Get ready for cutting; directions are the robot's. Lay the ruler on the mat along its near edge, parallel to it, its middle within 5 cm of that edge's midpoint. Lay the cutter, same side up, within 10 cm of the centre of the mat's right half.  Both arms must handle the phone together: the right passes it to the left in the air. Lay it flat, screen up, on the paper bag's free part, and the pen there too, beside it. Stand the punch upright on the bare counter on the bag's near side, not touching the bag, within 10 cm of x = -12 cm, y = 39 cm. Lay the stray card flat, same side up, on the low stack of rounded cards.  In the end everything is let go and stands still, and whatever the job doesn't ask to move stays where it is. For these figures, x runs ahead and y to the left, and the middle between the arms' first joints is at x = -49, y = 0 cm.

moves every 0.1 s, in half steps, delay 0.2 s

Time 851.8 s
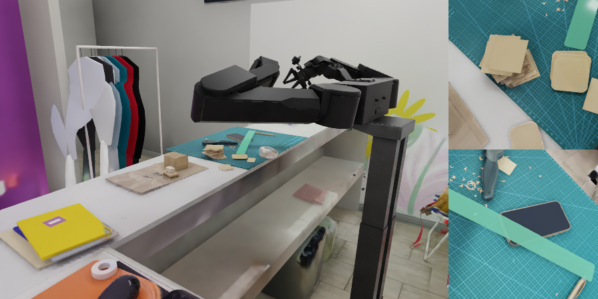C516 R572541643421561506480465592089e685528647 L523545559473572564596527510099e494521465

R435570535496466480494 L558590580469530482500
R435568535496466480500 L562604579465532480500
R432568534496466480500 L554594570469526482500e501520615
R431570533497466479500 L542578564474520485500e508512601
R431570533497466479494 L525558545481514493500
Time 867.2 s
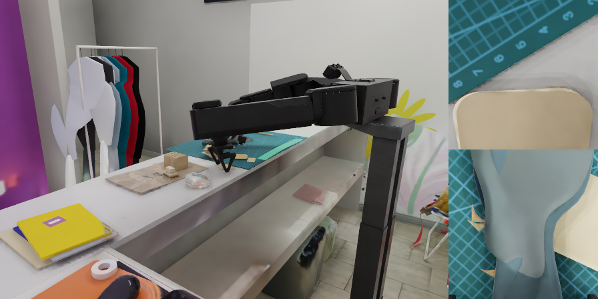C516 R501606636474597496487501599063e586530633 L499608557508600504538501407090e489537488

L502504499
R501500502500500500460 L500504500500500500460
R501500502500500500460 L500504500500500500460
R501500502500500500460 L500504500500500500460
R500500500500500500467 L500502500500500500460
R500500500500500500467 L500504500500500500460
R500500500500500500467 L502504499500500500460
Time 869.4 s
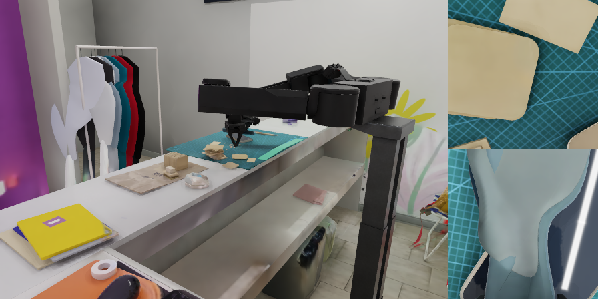C516 R524598656478597512540497592034e606522646 L513593583505600499516498401000e494524517

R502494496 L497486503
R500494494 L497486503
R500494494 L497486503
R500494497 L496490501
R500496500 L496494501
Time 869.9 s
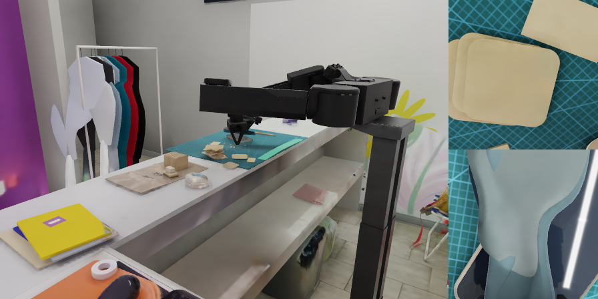C516 R525598657479597512541498591034e607522646 L515592585505600501514500401000e495524520

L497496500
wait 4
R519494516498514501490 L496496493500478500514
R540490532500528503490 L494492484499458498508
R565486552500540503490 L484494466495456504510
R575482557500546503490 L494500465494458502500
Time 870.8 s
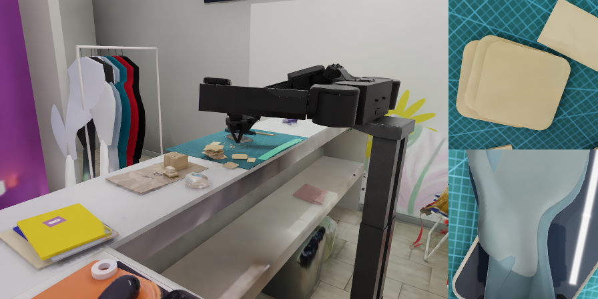C516 R528598658479597512547499588034e609522647 L514590586508600504528501404005e494523518

R560496549501540504490 L503504466494460500508
R547514536500534503490 L504502468496458501506
R527536516500518500490 L501500465496458501509
R515554503 L503498466496460498507e501470467
R510550497 L504498468496460498510e504468473
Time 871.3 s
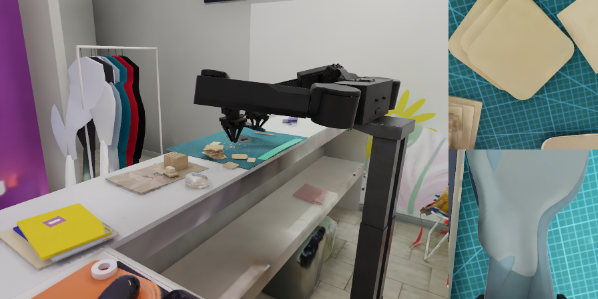C516 R543597671482596520576500565034e620522651 L511588581506600506568500427017e493517508

R506534500 L500496469494458502507
R501518504 L505500466496458498510
R501514504 L507504465496458498507
R501516504 L507500468496458498510
R501516504 L508498469494460500507e506478482
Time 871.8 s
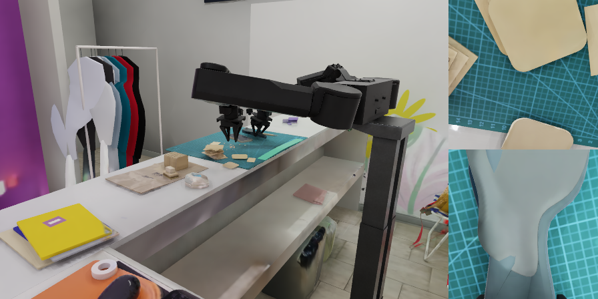C516 R544604671483597519576500565034e620526652 L509586577506600507591498459030e493513500

R502510506 L507498471494460500510e505476485
R501506507 L502498469496458501507
R501504507 L505500469499458498509
R501504507 L507500468497458497507
R501504507 L506496474496458498510
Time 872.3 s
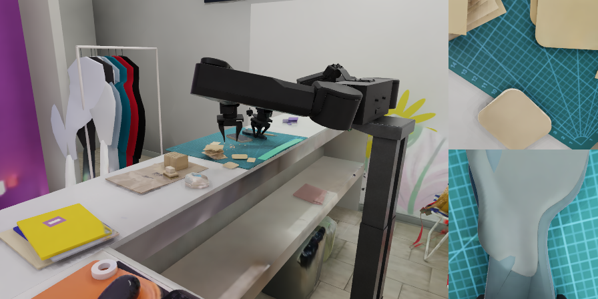C516 R544606670483597519576500565034e620527652 L507585571503600508600496508046e493509495

R500504506 L506492479500460500507
R498502504 L507490481500460500509
L506492476499458498507
Re501508502 L504492480500458500510
Re504508502 L506494479500458497507
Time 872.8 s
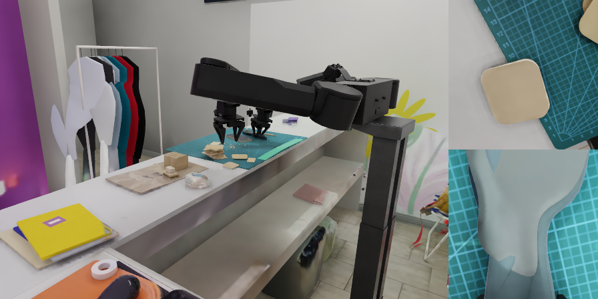C516 R545606671483597519576500564034e620528652 L506584564502600507586495551060e493509491

R499504496 L510500487500480497500e489534491
L512508495e492530497
L516516494
L510510494
L510510494
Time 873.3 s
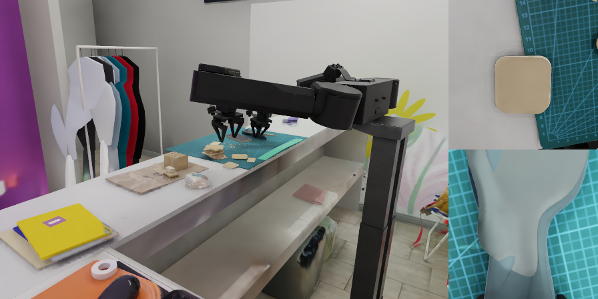C516 R544606671483597520576500565034e620529652 L505581562499600509571494570067e492512489

L509510495
L506510495
L505508496
L503504497
hold
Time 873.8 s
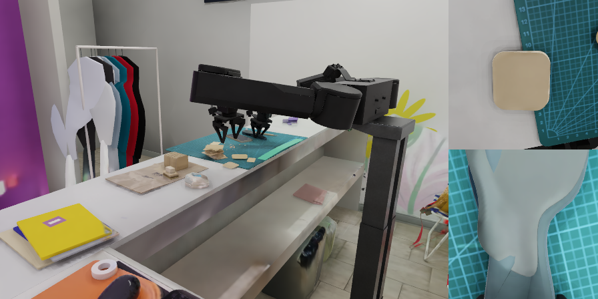C516 R544607671483597519576500565034e620529652 L506581562500600509572494569067e492513489

hold
hold
R500498500500500500527 L503528500
R500498500500500500527 L505556503
R500498500500500500524 L510578502
R500498500500498500506 L507578505e487570519
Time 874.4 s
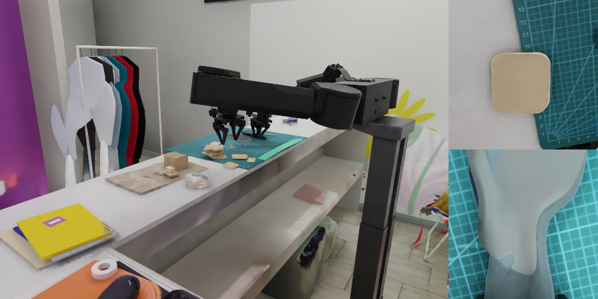C516 R544606671483597520576500565044e620529652 L506585562500600509572494569067e492515489

R500472500 L505560506e490558516
R502448499 L511544507
R493426482508500506506 L500526513
R487418466515500514506 L498524513
R479446423524496522518 L498528510
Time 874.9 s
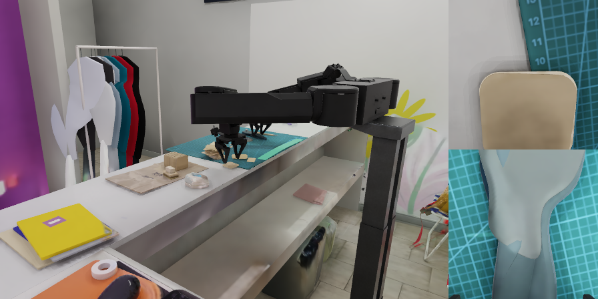C516 R544601671484597520577500564060e621527652 L508601560501600507572495569067e489528492

R474468401532496528515 L493522511
R472492374529492528522 L492514512
R472512369526492525515 L493510511
R468512380520486520515 L495506510
R471504404513486515508 L493504511
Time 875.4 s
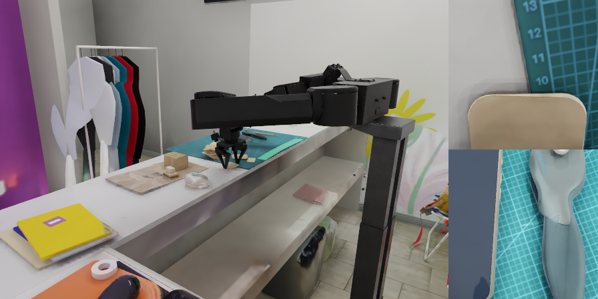C516 R541589658467580549582499557088e621529653 L508607561502600507572494569067e489531492

R488498455506494508500 L493504511
R497504479 L493504511
R501502492 L493504511
R502500493 L493504511
R500500494 L493504511
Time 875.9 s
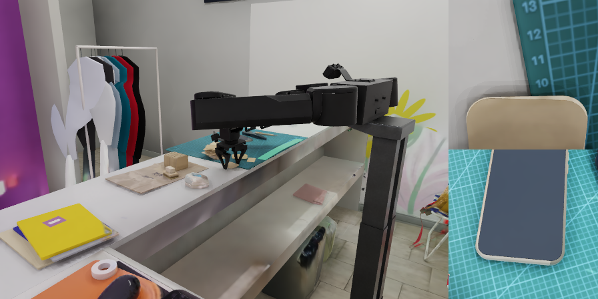C516 R536590644457572555579500562099e614540651 L508607561502600507572494569067e489532493

R500500494 L493504511
R499500496 L493504511
R500500497 L493504511
L493504511
L493504511
L493504511
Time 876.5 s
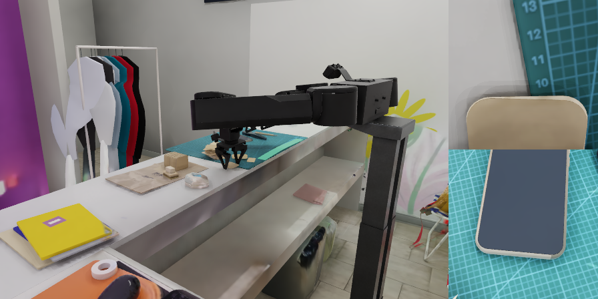C516 R537591644457573554578500562099e614540651 L508607561502600507572494569067e489532493

L493504511
L493504511
L493504511
L493504511
L493502511
L493502511
L493502511500500503460
L493502511500500503460
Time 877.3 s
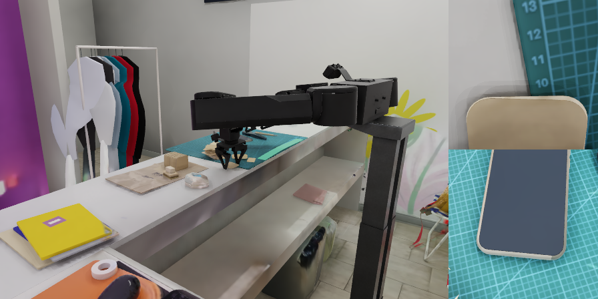C516 R537590644457572554578500562099e614539651 L508607561502600507572494569067e489532493

L497502508501500502460
L495500504500498500460
L496500501500498500460
L496500501500498500460
L500502500
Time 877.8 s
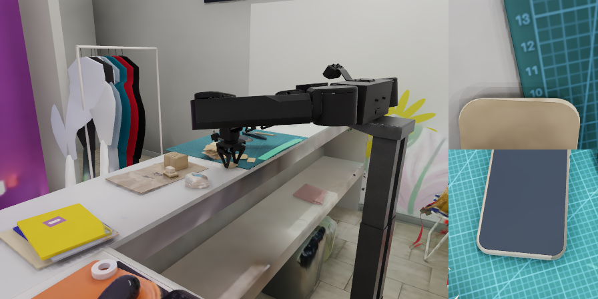C516 R537590644457572554578500562099e614539651 L508607562501600507572494569049e489532494

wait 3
L500474500
L500448500
L509416526501508504490
L516392555504518507490
L542418596502532509490
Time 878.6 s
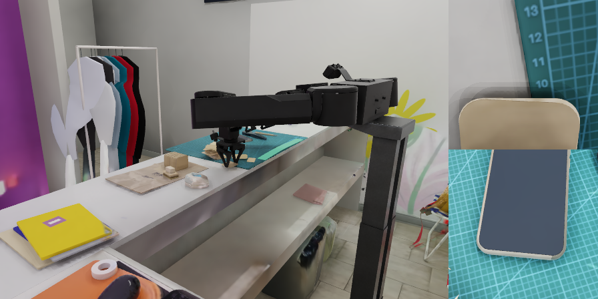C516 R537590644457572554578500562099e614539651 L507604561502600505571495570049e490530496

L552456616499536508490
L543502600495530507490
L522526576498520507490
L502538533498506504490e506532537
L495546507e498542513
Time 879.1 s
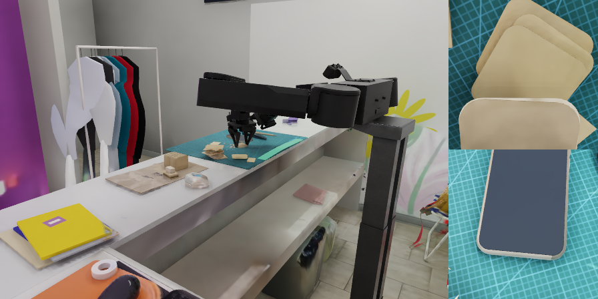C516 R537590644457572554578500562099e614539651 L519594584499600505587498549049e494521516

L503540495
L497518500
L494504502
L497504500
L497504500
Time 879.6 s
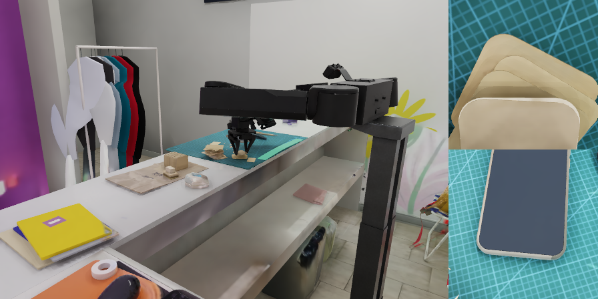C516 R537590644457572554578500562099e614539651 L519603587499600504588500548049e495527521

L496502501
hold
L497496500
L497496500
L497496500
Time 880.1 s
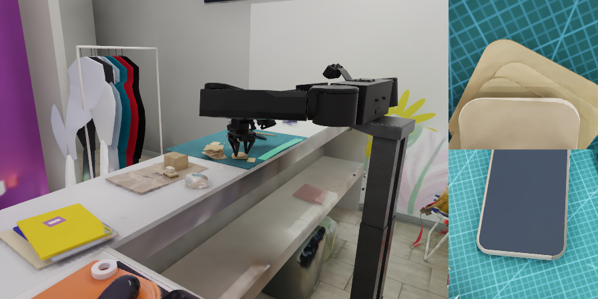C516 R537590644457572554578500562099e614539651 L519604587499600504587499549049e495528521

L499496498
L499496498
L500496500
hold
R488510513500504500500 L500496500501500502514
R475520529500508500500 L499498498501500502513
R460536552500514500500 L502498499500500500512
R451546566502516499500 L502498499
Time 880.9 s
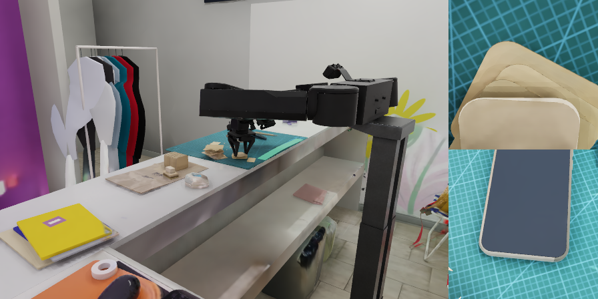C516 R535591644457572554579501562099e614540650 L519604587498600504587500549054e495528521

R464558562502516496500 L500474500
R476560552502516496500 L499452498
R489554533500510497500 L492436506508510501500
R494548518500506497500 L488436508513516500500
R501534510 L479444503517526499509
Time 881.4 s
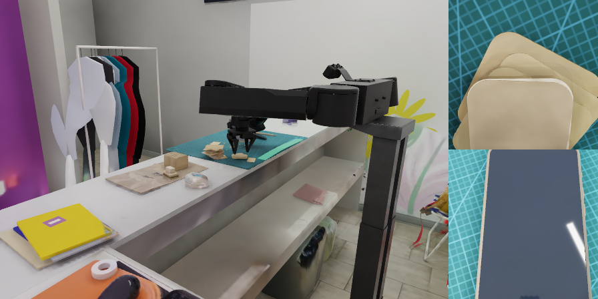C516 R525599655461572557584502555099e608543648 L519600587498600504589500547060e494526520

R500528506 L478448505523538499509
R500524503 L473450502524538498510
R500522503 L471452503524538498506
R500520503e495502497 L467452507524536498509
R500518503e495502497 L462450508524534498507
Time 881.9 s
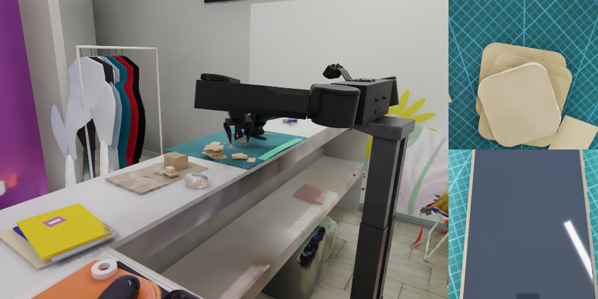C516 R525603657462572558584501554099e607546647 L517590587504598517598493518070e492520509

R501516502 L455448512527532498510
R497504505 L452448512527532498507
R498504504 L452450512526534499509
R498504504 L452454512524532498506
R498504504 L452456512526532496509e497518484
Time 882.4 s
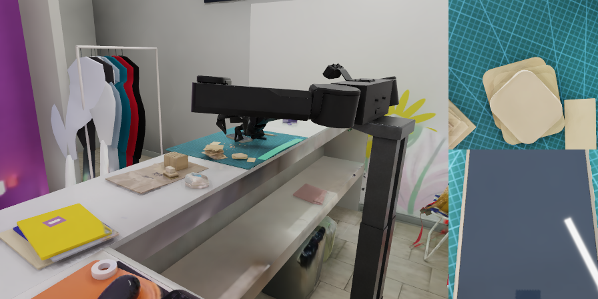C516 R525606656462573557584502554099e607547647 L513580588520592534595491470085e490521496

R500506503 L449454512526532496507e496518493
R500504503 L452464509523528493509
L454468511520526496506
L465480511512512498500
L479492515
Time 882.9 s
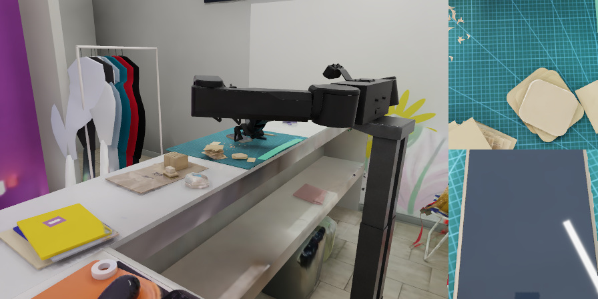C516 R525606657463572558585501553099e606547647 L506569589537583542577499436098e490522494

L497500508
L497500505
L498500504
L497500505
hold
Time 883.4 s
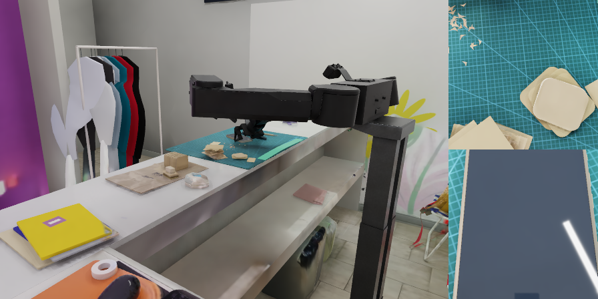C516 R525606657463572558585501553099e606547647 L503567590538582544575501434099e490523495

hold
hold
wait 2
R502498499
R502498499500500500460
R500498500500500500460
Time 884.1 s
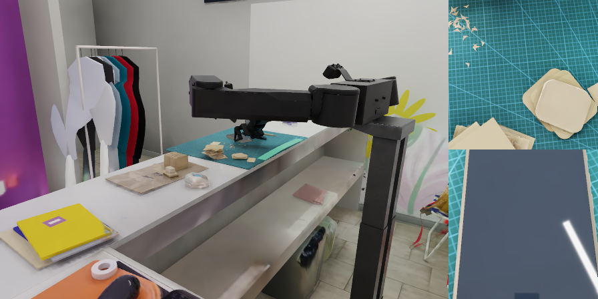C516 R525606657462572558585501553099e606547647 L503567590538581544575501434099e490523496

R499498498500498500460
R500500500500500500460
R502498499500500500460
R500498500500500500460
R500474497
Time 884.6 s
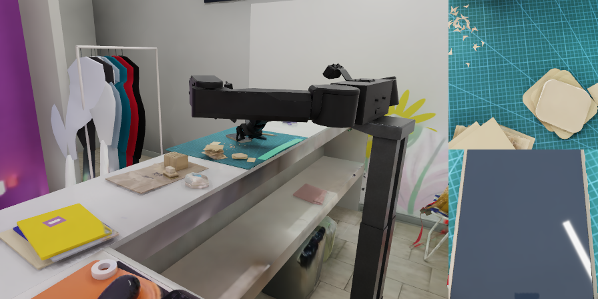C516 R525606657462572558585501553073e606546647 L503567590538581544575501434099e490523496

R499448496
R497436487501494502490
R492430481501488504490
R495446473500470503490
R500458476503456503490
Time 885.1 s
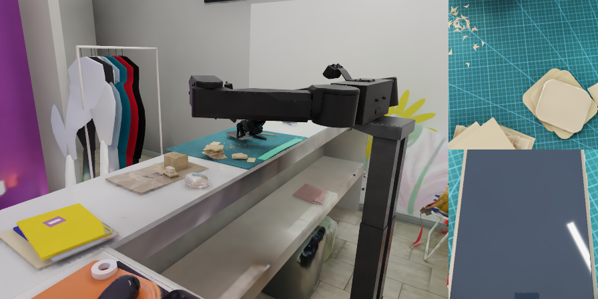C516 R525600655463573557584500555073e607542647 L503567590538581544575501434099e490523496

R513466484504454502490
R510468484504454502490
R505468472504452502490
R503470466503452503490
R507472468503454503490
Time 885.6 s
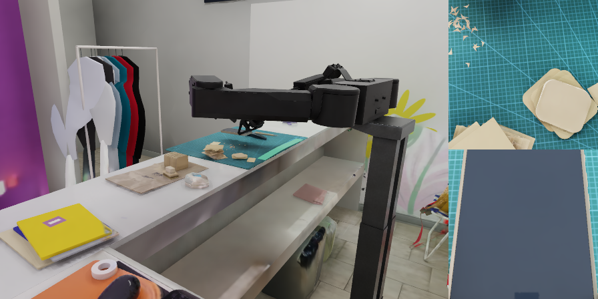C516 R524594646443573537555501583073e614530650 L503567590538581544575501434099e490523496

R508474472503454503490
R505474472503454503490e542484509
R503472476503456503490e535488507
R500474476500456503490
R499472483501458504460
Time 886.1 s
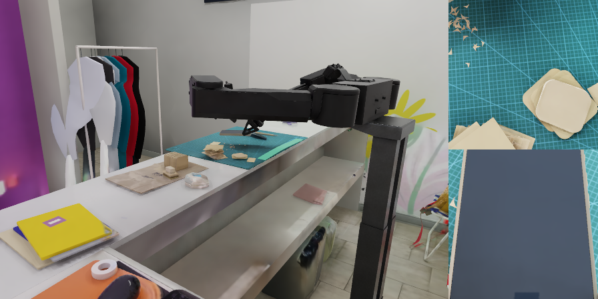C516 R524592634433574506510501599067e622524652 L503567590538581544575501434099e490523496

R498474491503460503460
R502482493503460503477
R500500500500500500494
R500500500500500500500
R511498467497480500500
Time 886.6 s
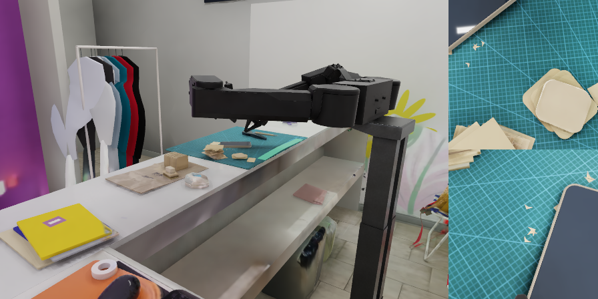C516 R524587626434572480473501596000e625521653 L503567590538581544575501434099e490523496

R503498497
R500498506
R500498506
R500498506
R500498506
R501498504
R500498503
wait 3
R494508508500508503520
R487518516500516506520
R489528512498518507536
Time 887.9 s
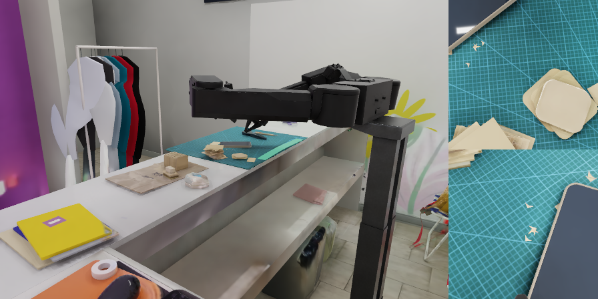C516 R524588624434572478470501595002e625522653 L503567590538581544575501434099e490523496

R492538506497516505522
R492538499495514504532
R490532498497514505522
R488534495497514505532
R488534492497514505521
